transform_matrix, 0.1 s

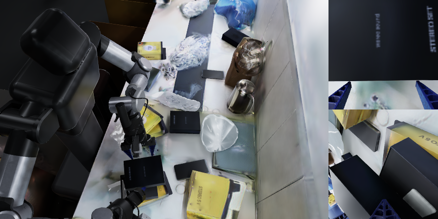R 356 -248 159, 34 66 -67, -54 -45 -72, 0. L 310 -115 175, 26 -42 -87, -93 -34 -12, 88. Camera 491 -474 1159, -11 54 -84, 98 21 0
right matrix: 0.774 -0.535 0.339 0.356 -0.601 -0.449 0.661 -0.248 -0.201 -0.715 -0.669 0.159; gripper: 0.000
left matrix: 0.251 -0.932 0.261 0.310 -0.842 -0.343 -0.417 -0.115 0.478 -0.115 -0.871 0.175; gripper: 0.088

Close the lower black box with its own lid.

right matrix: 0.772 -0.544 0.330 0.344 -0.597 -0.443 0.669 -0.272 -0.218 -0.713 -0.667 0.159
left matrix: 0.243 -0.933 0.264 0.302 -0.838 -0.339 -0.427 -0.143 0.488 -0.118 -0.865 0.177; gripper: 0.090
